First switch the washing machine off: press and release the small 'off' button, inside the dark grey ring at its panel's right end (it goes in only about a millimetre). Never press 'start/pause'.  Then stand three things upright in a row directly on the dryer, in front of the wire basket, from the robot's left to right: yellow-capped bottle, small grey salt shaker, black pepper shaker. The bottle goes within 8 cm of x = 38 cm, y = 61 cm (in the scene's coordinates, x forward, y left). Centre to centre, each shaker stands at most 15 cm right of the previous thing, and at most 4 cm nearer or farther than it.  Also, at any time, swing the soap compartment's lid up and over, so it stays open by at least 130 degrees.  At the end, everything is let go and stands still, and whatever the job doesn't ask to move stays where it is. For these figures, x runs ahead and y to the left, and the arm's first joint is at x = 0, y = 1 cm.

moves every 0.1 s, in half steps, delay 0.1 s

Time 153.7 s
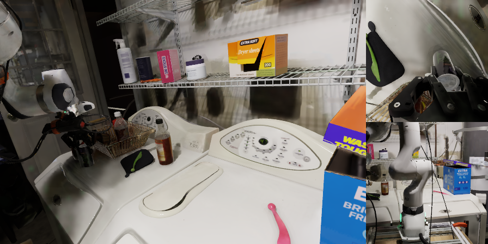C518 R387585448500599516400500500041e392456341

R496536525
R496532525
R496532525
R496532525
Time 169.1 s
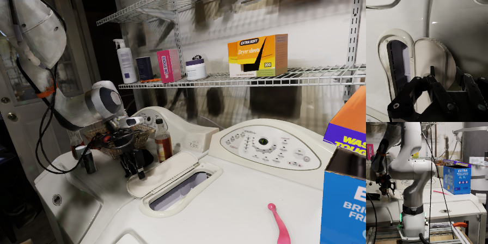C518 R449598411524594477432533566045e407458340

R498512509
R498512509
R498510509
R498508506
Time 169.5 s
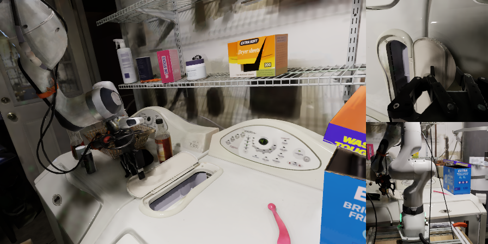C518 R449599411524594477433533566045e407459341

R499504504
hold
hold
hold
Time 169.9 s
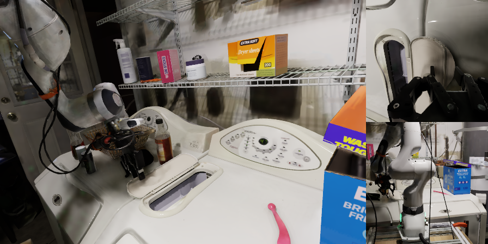C518 R449600412524594476434533567045e408460342

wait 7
R497476500
R495456503
R492428504507500508511
R489406504513500516511
R491382498523500526525
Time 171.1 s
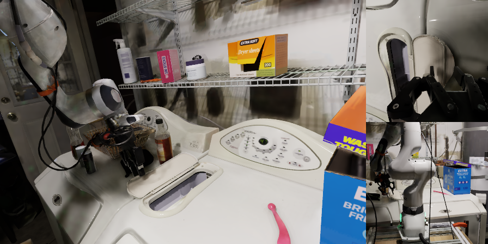C518 R449595413523595477434532568051e406458340

R492370491529498531516
R492364481534496535532
R491364475535496536522
R489406476526494526517
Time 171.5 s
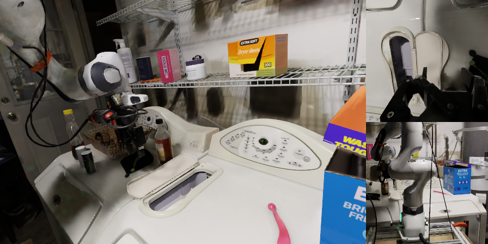C518 R450577415508599491432512572075e397453330

R489448481516494512511
R486486486508496506500
R485506490505496507500
R487510494503496505500
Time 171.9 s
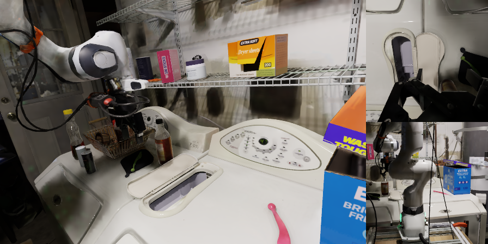C518 R450567413502600498431503572089e390450323

R490506497503498505500
R494502498
hold
hold
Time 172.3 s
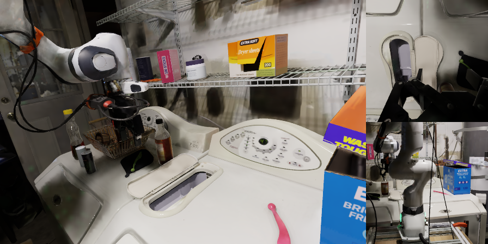C518 R448568412499600499430500571089e390450322

hold
hold
hold
hold
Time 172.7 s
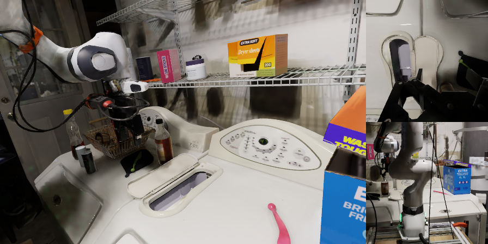C518 R448567412499600499430500571089e390450322

hold
hold
hold
hold
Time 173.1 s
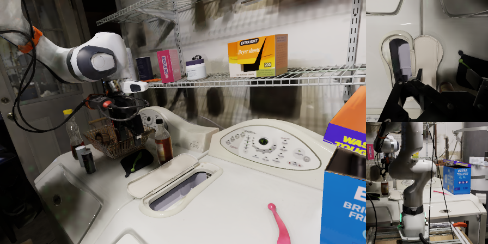C518 R448567412500600500430500571089e390450322

hold
hold
hold
hold
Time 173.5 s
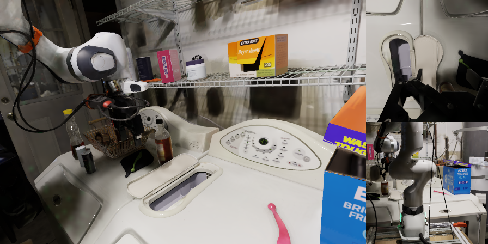C518 R448567412500600500430500571089e390450322

hold
hold
hold
hold
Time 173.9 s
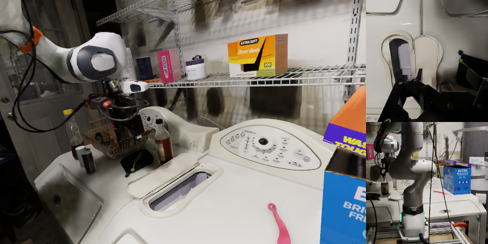C518 R448567412500600500430500571089e390450322

hold
hold
hold
hold
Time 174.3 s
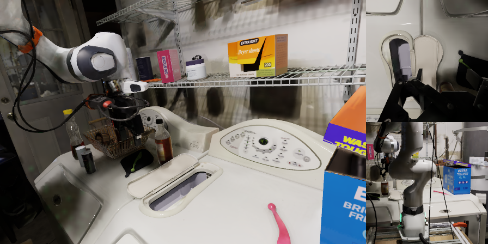C518 R448567412500600500430500571089e390450322

done
